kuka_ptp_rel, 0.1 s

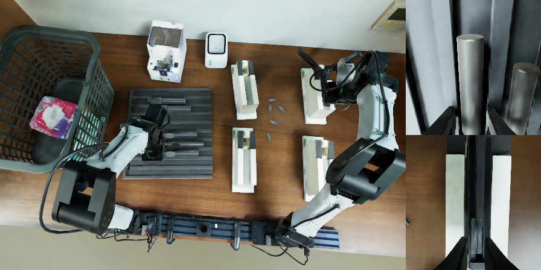R joints -21 119 103 -54 -7 -20, 467 -393 135, 37 0 -93, 4 -100 1, 13. L joints -13 93 49 -46 -1 -108, 244 195 33, -1 1 -100, 100 9 -1, 24. Camera 51 20 897, 30 2 -95, 7 -100 1

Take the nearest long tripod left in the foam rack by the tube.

R: PTP_REL {A1 -0.01, A2 0.05, A3 0.22, A4 -0.26, A5 0.04, A6 0.05}
R: GRIP(13.0)
L: PTP_REL {A1 0.02, A2 0.15, A3 0.11, A4 -0.06, A5 0.01, A6 0.02}
L: GRIP(23.7)
